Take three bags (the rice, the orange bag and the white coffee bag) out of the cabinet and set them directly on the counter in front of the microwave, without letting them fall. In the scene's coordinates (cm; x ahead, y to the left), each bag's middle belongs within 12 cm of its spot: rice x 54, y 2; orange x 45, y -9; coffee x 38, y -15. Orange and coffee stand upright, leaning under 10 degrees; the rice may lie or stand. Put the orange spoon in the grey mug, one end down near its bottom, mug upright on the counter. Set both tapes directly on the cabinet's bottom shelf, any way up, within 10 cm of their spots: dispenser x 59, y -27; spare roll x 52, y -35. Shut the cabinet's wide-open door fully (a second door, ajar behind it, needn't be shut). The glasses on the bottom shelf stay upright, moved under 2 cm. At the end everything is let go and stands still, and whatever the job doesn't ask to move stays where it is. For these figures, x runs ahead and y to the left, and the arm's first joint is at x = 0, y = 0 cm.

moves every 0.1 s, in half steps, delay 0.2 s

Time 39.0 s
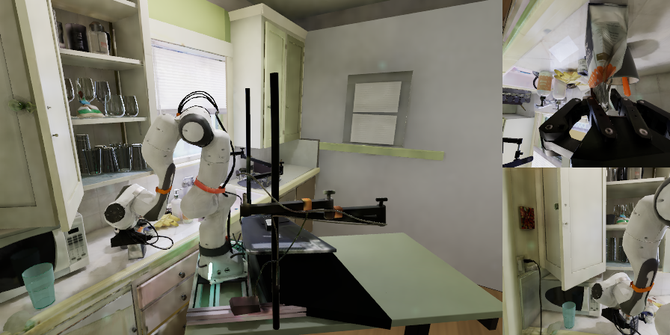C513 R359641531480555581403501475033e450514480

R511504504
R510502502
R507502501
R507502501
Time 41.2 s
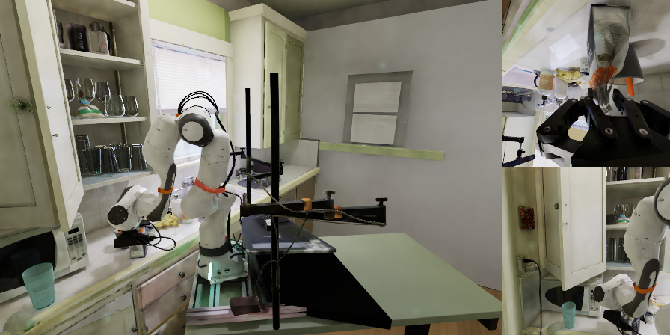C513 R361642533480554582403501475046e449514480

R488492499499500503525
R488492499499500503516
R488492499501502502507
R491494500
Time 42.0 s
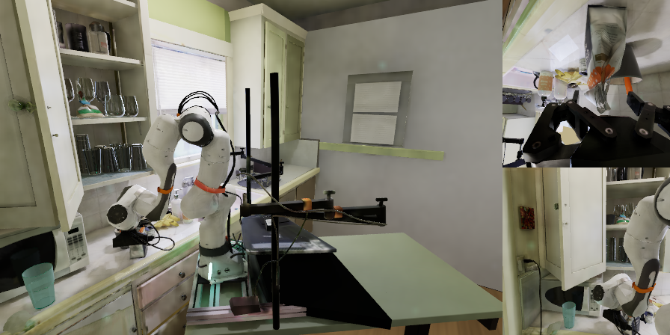C513 R360641532479554581403500475085e450514480

hold
hold
R502492490
R504484479
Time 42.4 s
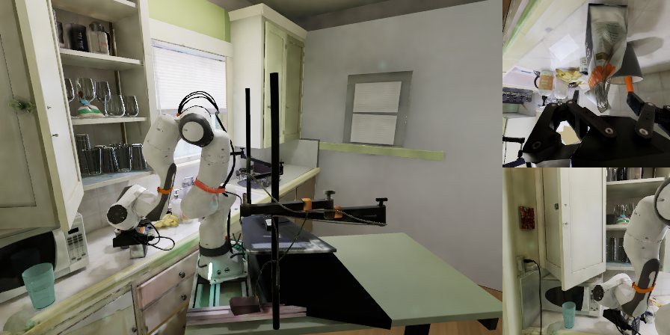C513 R361641533480554582403500476085e450514480

R506466464
R509448452
R511434451503496503500
R513428455504496505500
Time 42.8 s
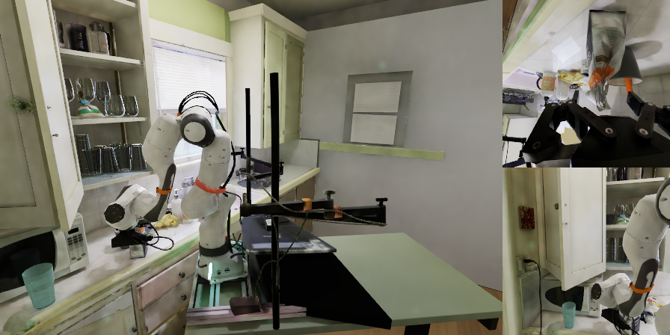C513 R361640530482556581403502477085e452514479

R517428470504496505500
R519432485503496503500
R522430505
R522428521501498502500
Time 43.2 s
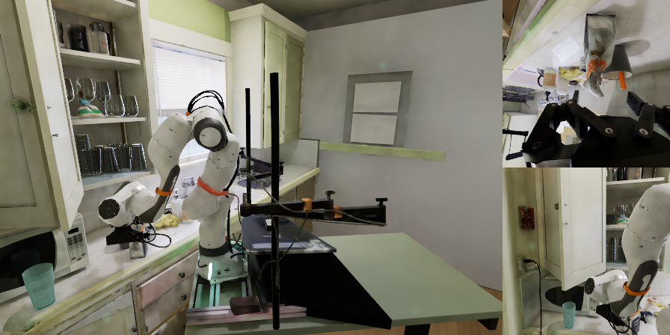C513 R362632521481555581403502476085e463515473

R521428541498498501500
R519428553496498500500
R514444570492496497500
R508460582489496494500e541506514
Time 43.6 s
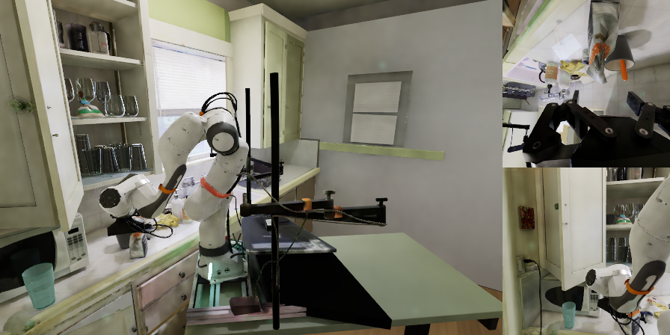C513 R364622524482556581403503476085e474518472

R504480564488494497500e524502515
R496494570487494495500
R490504575487492495500
R488510580486492493500
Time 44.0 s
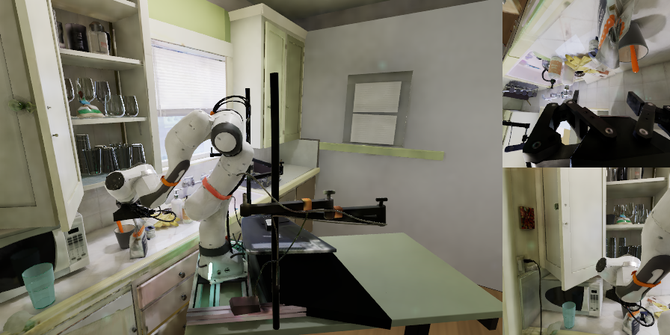C513 R365616535485560579403506477085e479518473

R484522586483490492500
R478532587481490491500
R470536590481490491500
R471530568484492494500
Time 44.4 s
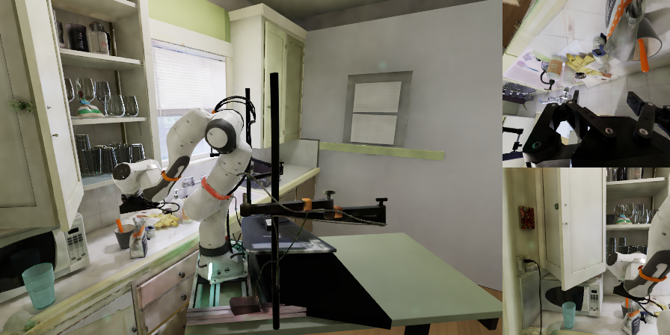C513 R365616547487566574403508475085e476517476

R468540565482490495500
R465548564480486494500
R465556573478484495500
R470546560482488495500
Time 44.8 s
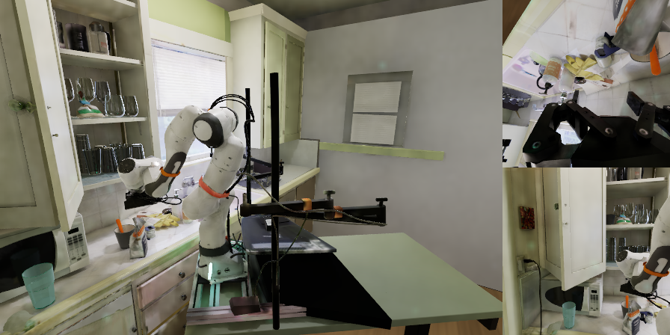C513 R363621558488572568405511472085e467514481

R469554558482486495500
R465562555480484496500
R464570562478482495500
R470556551481486497500
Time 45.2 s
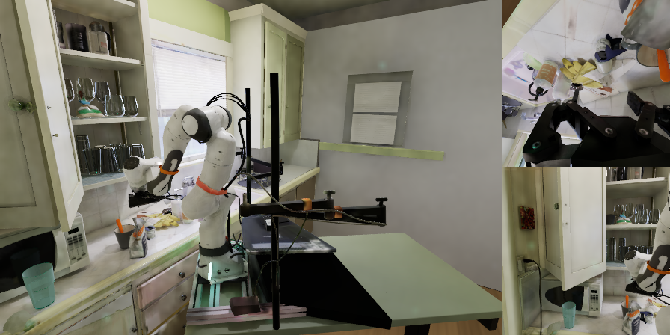C513 R361628566488579560406512467085e458512490

R468562551481486497500
R466568550478484499500
R466568550477484497500
R467574554477484497500
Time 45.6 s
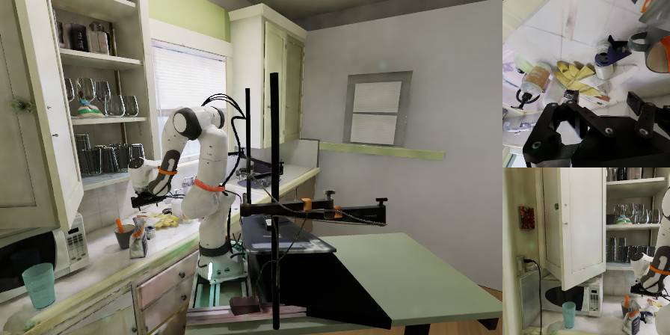C513 R359636574488585552409512460085e449512500

R466572552478486499500
R468562545482488499500
R470554540486490502500
R473544534490490502500
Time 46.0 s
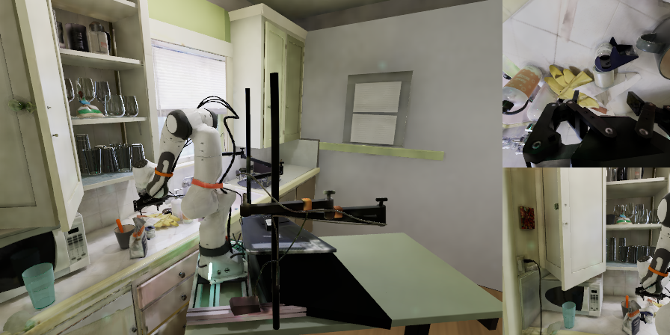C513 R356646581489591540412510453085e440515509

R476534529493492503500
R480528524495492502500
R480520520495494504500
R483518516498496505500
